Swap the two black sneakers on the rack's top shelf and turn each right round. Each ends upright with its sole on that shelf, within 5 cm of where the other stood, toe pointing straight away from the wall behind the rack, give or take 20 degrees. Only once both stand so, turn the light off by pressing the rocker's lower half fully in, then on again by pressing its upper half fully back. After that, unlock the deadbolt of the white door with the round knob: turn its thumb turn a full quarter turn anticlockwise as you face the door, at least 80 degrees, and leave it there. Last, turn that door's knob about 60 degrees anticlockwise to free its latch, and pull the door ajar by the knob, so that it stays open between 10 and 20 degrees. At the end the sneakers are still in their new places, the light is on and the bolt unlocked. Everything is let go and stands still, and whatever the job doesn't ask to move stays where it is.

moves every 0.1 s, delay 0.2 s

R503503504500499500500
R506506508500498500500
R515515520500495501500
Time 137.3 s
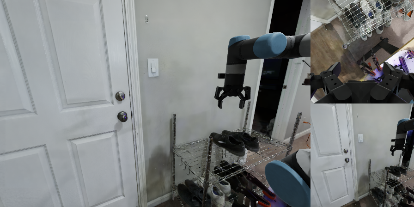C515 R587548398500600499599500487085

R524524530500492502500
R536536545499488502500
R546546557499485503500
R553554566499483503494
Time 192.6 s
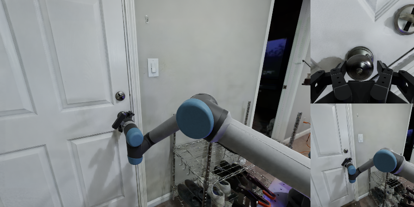C515 R444576453460500592559424526061

hold
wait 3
R500500500500500500493
R500500500500500499493
R500500500500500499489
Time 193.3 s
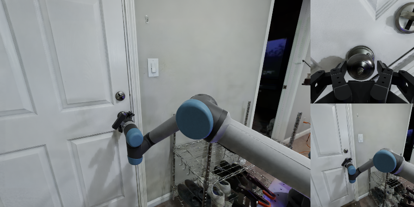C515 R444576454460500592560424526061

R500500500501500499489
R500499500501500499490
R500499500501500499491
R500499500504500493460
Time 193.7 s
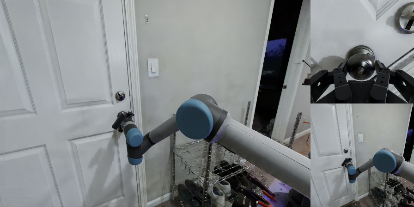C515 R443577453460500592559423526051

R500498500506500487460
R500498500513500473460
R500498500518500462490
R500498500522500452490
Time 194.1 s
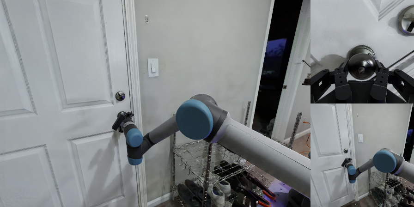C515 R443577453460500592554420524050

R500498500525500446490
R500499500526500443490
R500498500527500441490
R500498500524500448490
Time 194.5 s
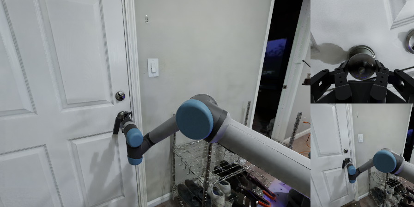C515 R443576453460500592521403509050

R500498500521500454490
R500498500515500468490
R500499500509500480490
R500499500505500489490
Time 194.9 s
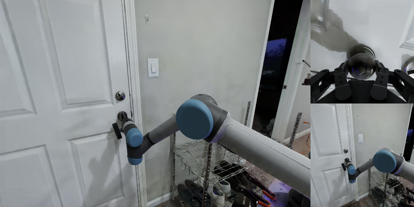C515 R443576453460500592477403490050

R500499500502500495490
hold
hold
R500499499
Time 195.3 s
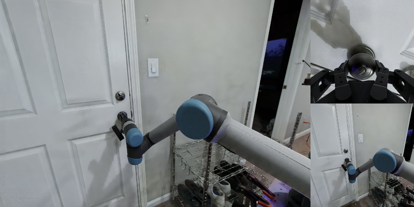C515 R443576453460500592464408484050

R502499495
R503499492500501500490
R506499486500502500490
R508499480500503500490
R510499473500504501490
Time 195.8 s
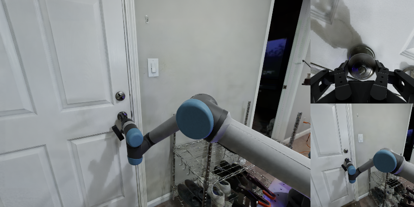C515 R444576453460500592464408484050

R512499467500505501490
R514499462498506505490
R515499457497506508490
R515499455495506514490
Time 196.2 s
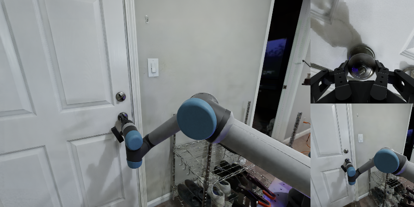C515 R446576447463500593464408485050

R515499453493506519490
R514499452491506525490
R514499452490506530490
R513499451489506534490
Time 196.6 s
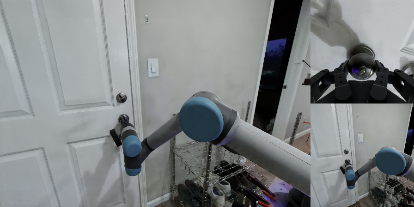C515 R449576437468499595473404490050

R512499451489506537490
R511499450489506539490
R511499450490506540490
R510499450490506539490
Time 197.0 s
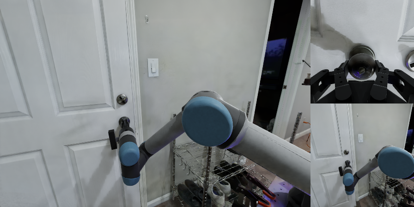C515 R452576426473499596499400499050

R509498450491505539490
R508498452492505536490
R507498454493505533490
R505498460494504527490
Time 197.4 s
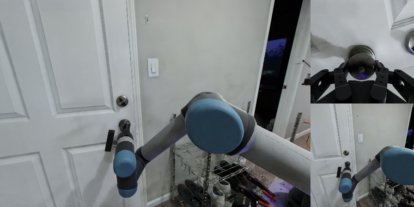C515 R455576415479499598531405506050

R504498465496503522490
R503498473497502516490
R502498480498502511490
R501498486499501508460
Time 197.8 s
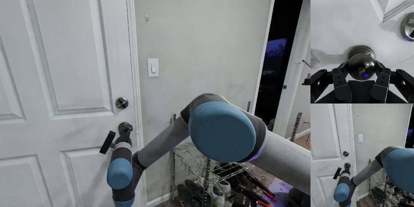C515 R456576405483499599553415509048

R501498491499501506460
R502497494499501504539
R502499495499500504540
R501499496500500503540
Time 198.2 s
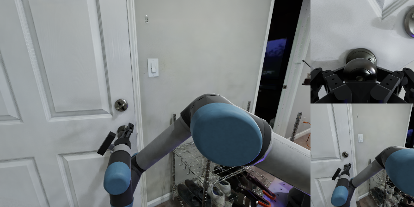C515 R457576401484499599559419509033

R501499497500500502540
R501498498500500501537
R500499498500500501521
R500499498500500501506
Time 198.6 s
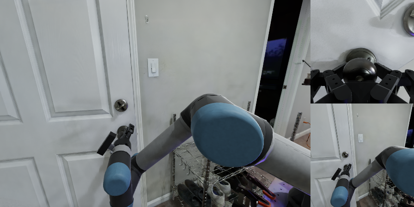C515 R457576401484499599560421509061

hold
hold
hold
hold
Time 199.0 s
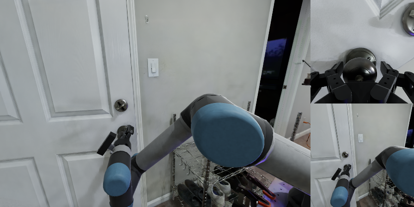C515 R457576400484499599561421509075

R501499496
R502499491
R504499477
R507499463
R509499452
R510499445
R509499452
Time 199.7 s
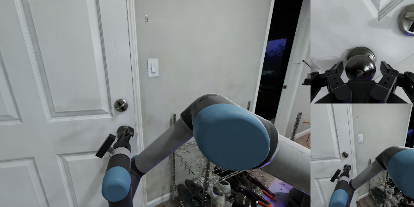C515 R458576395484499599561421509075

R508499460
R506498474
R504498484
R502498492
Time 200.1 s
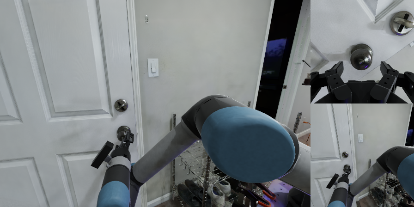C515 R460576384484499599561422509075

R501498496
R501498499
hold
hold
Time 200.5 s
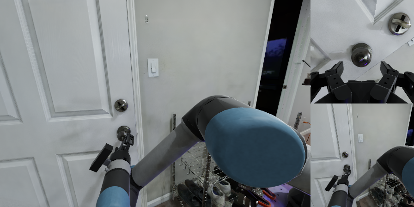C515 R460576381484499599561422509075

hold
hold
hold
hold
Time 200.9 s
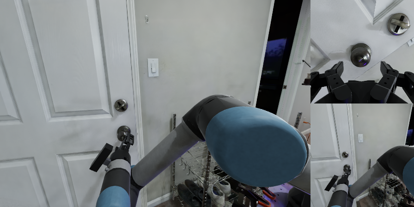C515 R460575380484499599561421509075

hold
hold
hold
hold
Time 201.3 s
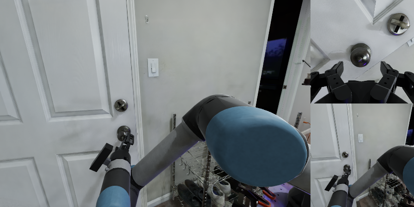C515 R460575380484499599561421509075

hold
hold
hold
hold
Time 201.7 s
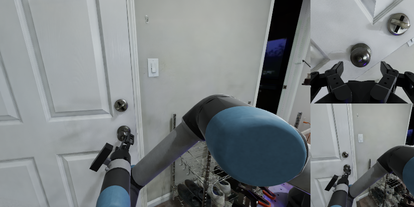C515 R460575381484499599561421509075

hold
hold
hold
hold
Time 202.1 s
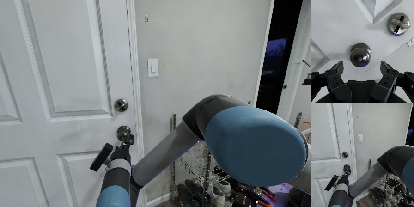C515 R460575381484499599561421509075

done
